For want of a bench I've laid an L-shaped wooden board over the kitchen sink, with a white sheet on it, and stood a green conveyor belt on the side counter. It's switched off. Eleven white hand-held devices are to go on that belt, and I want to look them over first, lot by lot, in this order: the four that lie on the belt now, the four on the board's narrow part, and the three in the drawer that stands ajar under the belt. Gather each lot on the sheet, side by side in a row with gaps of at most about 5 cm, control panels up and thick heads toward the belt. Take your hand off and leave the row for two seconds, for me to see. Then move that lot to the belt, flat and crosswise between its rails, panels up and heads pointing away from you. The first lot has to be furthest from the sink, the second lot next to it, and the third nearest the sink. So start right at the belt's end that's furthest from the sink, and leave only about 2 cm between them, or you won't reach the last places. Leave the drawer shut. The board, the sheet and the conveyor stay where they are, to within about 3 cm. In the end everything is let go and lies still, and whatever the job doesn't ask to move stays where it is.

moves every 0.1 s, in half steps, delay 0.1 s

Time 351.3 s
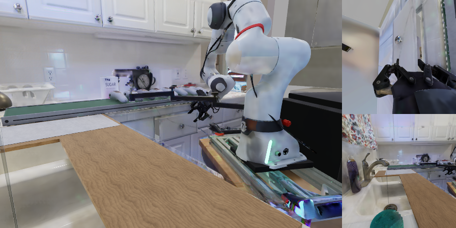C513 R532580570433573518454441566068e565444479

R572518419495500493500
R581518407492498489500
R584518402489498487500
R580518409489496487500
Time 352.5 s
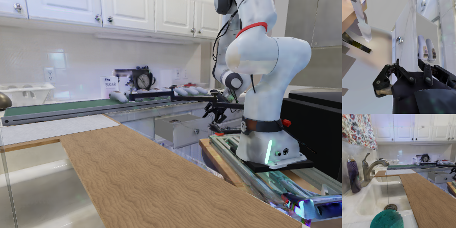C513 R554579540441580509449454573068e569431469

R575520409484498487500
R577522406484498487500
R579522402484498487500
R574522408484498487500
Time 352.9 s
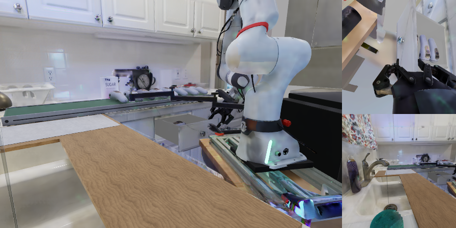C513 R561579531443582506448459574068e570428465

R571522413488498489500
R568522419490498490500
R558520432493498492500
R551520441495496493500
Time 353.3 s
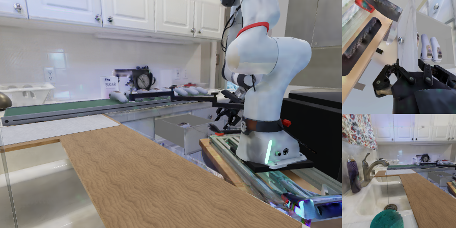C513 R568579521445584503448463577068e572426462

R539518458497494494500
R531518469497494494500
R526516478498494495500
R524516481498494495500
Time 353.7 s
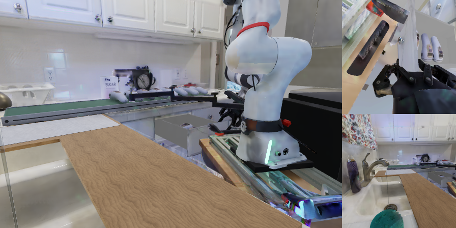C513 R570579518445584502448464578068e573425461

R526504487498494495500
R530492491498494495500
R550452496498494495500
R568412501
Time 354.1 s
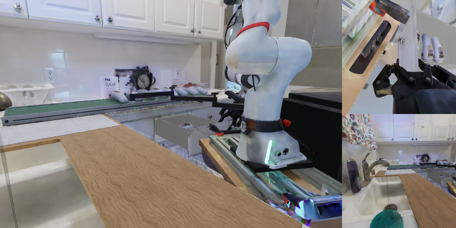C513 R572579517447585500445466576068e574424459

R537404520498500492500
R491410536494504490500
R458432539491504491500
R425460541488502489500
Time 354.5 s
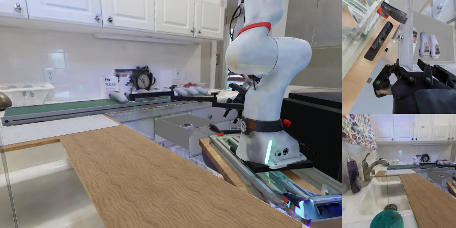C513 R577569520451587499444469577068e574420454

R414480544487500486500
R421492548488500484500
R423498556488502480500
R425500561488502480500
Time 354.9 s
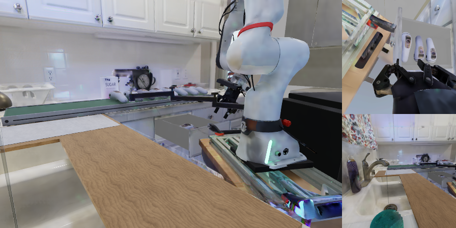C513 R565565523455589494443477579068e570418451

R431504563490502481500
R433514568488502480500
R435524572488502480500
R440530572487502482500
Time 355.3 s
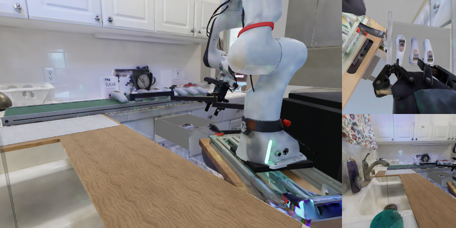C513 R552563530464593489442486580068e564420453

R456530558490502485500
R464530553491500488500
R472528546491500491500
R473524545491500491500
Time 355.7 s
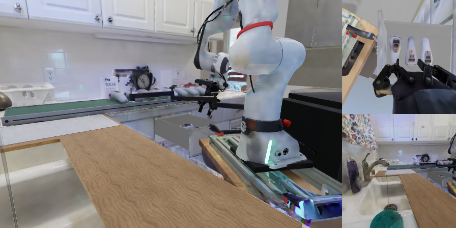C513 R546566536469594487441492581068e559423457

R473522540490500492500
R474520536490500492500
R475518532492500493500
R477518529492500493500
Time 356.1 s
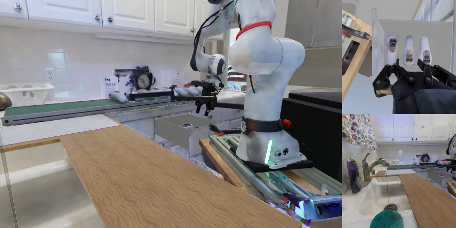C513 R543568540472595485442496581068e557426460

R478516527494500494500
R479516525493500496500
R482514524493500496500
R487512520493498496500
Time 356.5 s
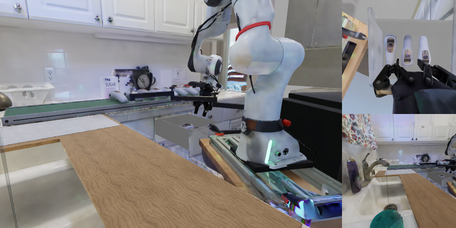C513 R541569541474595484442497581068e555428462

R489510517493498496500
R491510513495498497500
R491508511
R493508512
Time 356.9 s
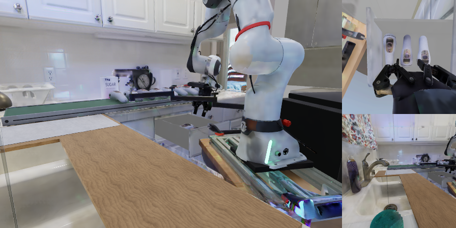C513 R540569542474595484442498581068e555428463

R493508512
R494508511
R495506509
R497504505
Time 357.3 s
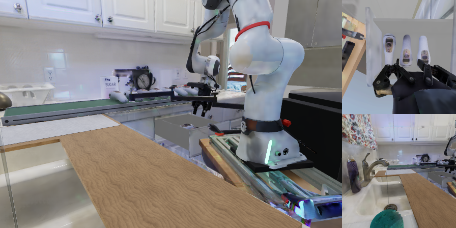C513 R540570543475595482441500581068e554430464

hold
hold
R499496497
R500496496
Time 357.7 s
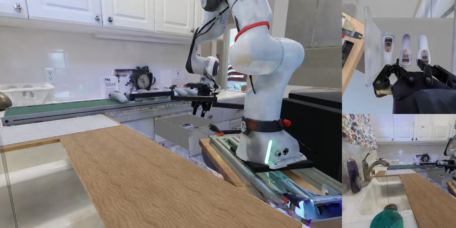C513 R539571544476595482441501581068e553431465

R500496496
R500496496
R500496496
R500496496
R500496496
R500496496
R483512486505502496508
R466526479507502492508
R457534474509504489505
R463530480510502490500
R477532487510502490500
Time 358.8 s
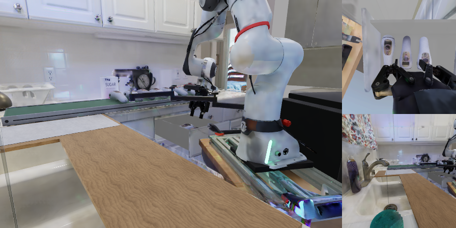C513 R534574540479596483442502581076e551431464

R493532496509504491500
R502534501509504491500
R504536505508504493500
R503536506508502493500
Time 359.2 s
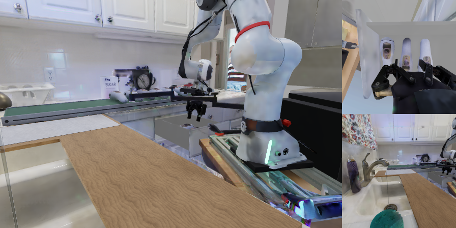C513 R532577539482597485442501582076e549431463

R501536507508502493500
R501536507508502493500
R498536508508502493500
R498532508506502494500
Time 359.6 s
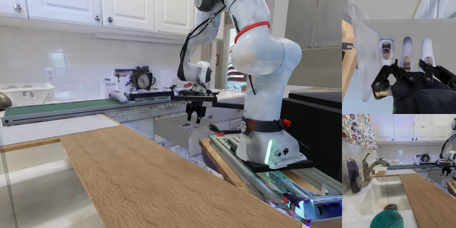C513 R532580538484598487442501582076e547432464

R500526509505502496500
R503520511505502496500
R505516512505502498500
R504514514505502498500
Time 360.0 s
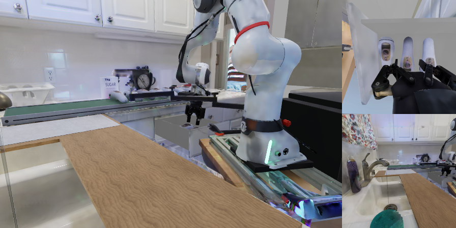C513 R531582538485598487443502582076e546433464

R505514512505502498500
R504514509
R502512505
R498506504
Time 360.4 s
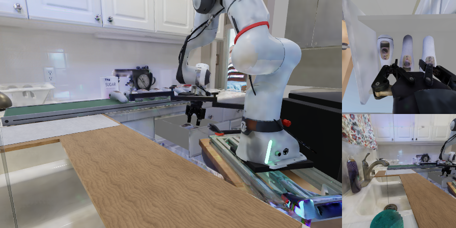C513 R532583539486598489443501582076e546433465

R496502503
R496498503
R496496503
R496496503
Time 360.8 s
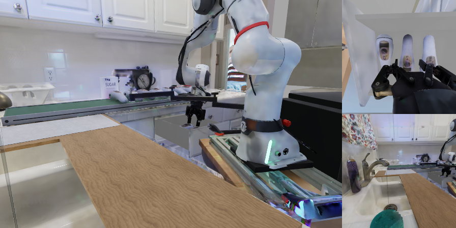C513 R532584539486598490444501583076e546434465

R499498502
R499498502
hold
hold
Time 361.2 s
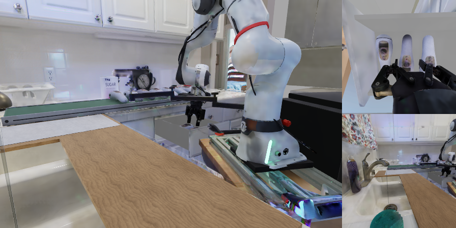C513 R532584539486598490444500583076e545434465

hold
hold
R498514499
R494528499
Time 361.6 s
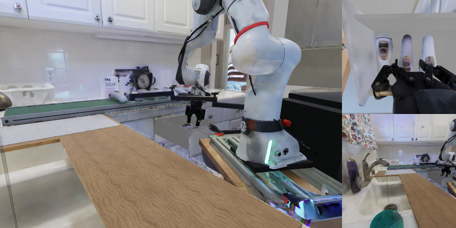C513 R532584539486598490443500582076e545434465

R494544499500498500500
R493554501
R496560503
R497562505
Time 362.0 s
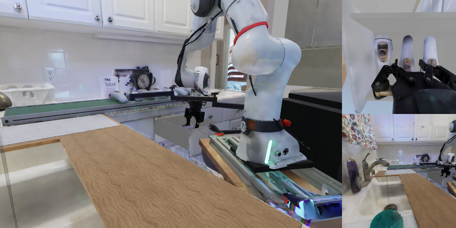C513 R530589538486598490442500582076e544437467

R499562506
R499562506
R499554506
R500544509
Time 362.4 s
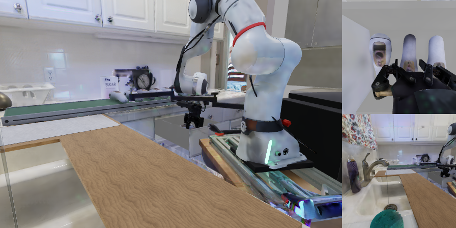C513 R530597537486598489442501582076e542442471

R500528509
R501516510
R500506509
R501504507
